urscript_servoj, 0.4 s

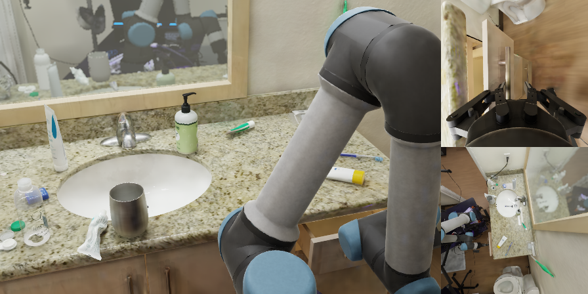R joints -304 -64 146 -184 -60 4, 465 0 -84, 43 32 -84, -45 -73 -51, 45. Camera -489 -312 733, 65 58 -49, 67 -74 0
servoj([-5.3029, -1.1096, 2.5416, -3.2170, -1.0396, 0.0741])
rq_move(121)

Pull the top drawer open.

servoj([-5.3405, -1.2008, 2.5810, -3.1856, -1.2285, 0.0134])
